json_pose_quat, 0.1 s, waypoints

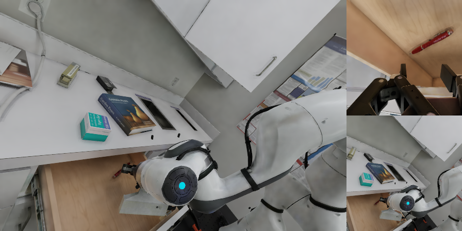R 442 281 -53, 51 -48 -72, 56 81 -15, 53. Camera 244 689 356, 46 -84 -29, -59 -53 60
{"arm": {"position": [0.442, 0.281, -0.053], "rotation": [0.332, 0.248, 0.892, -0.177], "gripper": 0.053}}

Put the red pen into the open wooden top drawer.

{"arm": {"position": [0.448, 0.281, -0.072], "rotation": [0.355, 0.329, 0.853, -0.197], "gripper": 0.056}}
